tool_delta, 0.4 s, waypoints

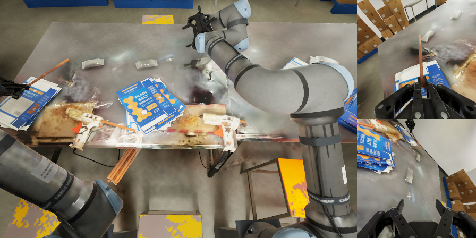R 38 564 823, -75 61 26, -23 -61 76, 88. L -734 656 564, 23 69 68, 78 29 -55, 13. Camera 744, 1 86 51, 100 -1 0

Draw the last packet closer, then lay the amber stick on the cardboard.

R500500500500500500500 L446644416513491455488
